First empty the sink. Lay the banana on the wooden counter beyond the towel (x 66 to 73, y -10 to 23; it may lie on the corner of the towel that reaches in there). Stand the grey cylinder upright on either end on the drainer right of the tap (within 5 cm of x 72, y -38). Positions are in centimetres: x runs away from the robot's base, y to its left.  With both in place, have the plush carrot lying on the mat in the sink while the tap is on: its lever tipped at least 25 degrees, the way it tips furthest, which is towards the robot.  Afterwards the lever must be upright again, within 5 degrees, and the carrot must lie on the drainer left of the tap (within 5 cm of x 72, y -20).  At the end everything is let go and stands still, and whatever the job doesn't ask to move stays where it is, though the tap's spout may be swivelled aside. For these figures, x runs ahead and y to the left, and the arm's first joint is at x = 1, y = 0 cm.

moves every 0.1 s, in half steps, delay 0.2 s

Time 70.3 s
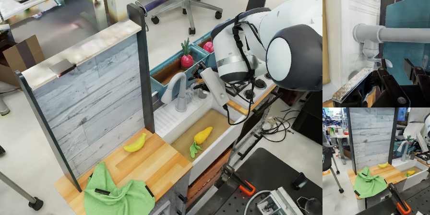C549 R530697454441570540446429545034e571574345

R497508504
R497508504
R497508504
R497506504
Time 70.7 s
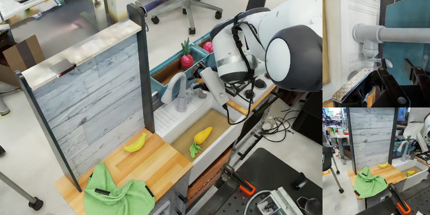C549 R530697454441571540446429545034e571574345

R499504503
R500502500
hold
hold
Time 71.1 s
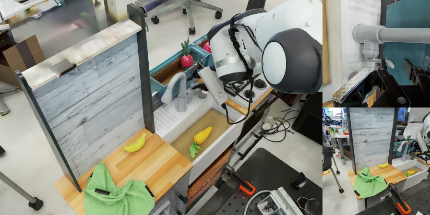C549 R529698454442572539445430546034e570575345

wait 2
R527472478
R552446455
R558452435497504484505
R553460420494508469505
R536484408491510458509
